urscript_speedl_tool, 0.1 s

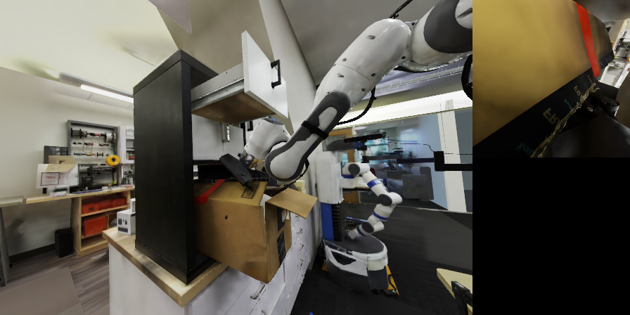R -25 117 645, -44 73 52, -58 -67 45, 0. Camera 370, 0 -5 100, 100 5 0

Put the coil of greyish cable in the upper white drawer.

speedl(in_tool([-0.023, 0.009, -0.033, -0.09, 0.00, -0.01]), a=5)
rq_move(255)
